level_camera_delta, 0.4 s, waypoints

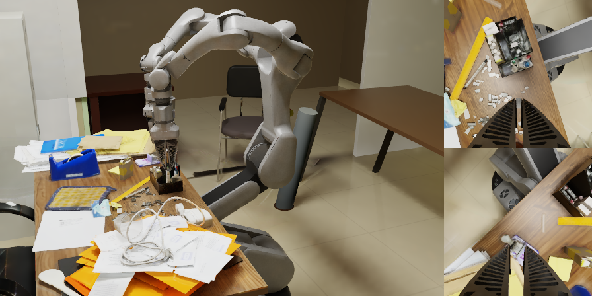R -291 701 2031, 0 100 1, -40 1 -92, 26. L -199 681 1667, 4 100 0, 100 -4 2, 10. Base. Camera 818, 0 34 94, 100 0 0

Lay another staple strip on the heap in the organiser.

R500500500500500500501 L496502535499552497499 B500500500
